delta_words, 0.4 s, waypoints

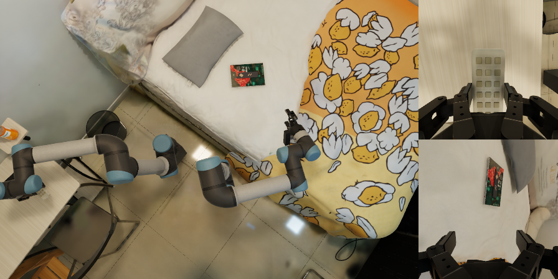R 423 1443 358, -24 57 78, -17 -82 55, 85. L -898 1449 -34, 1 100 0, 69 0 72, 43. Camera 1558, 0 99 16, 100 0 0

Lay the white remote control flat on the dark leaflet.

R right 0 tipaway 0 open 1 L right 68 up 10 away 118 cw 11 close 40
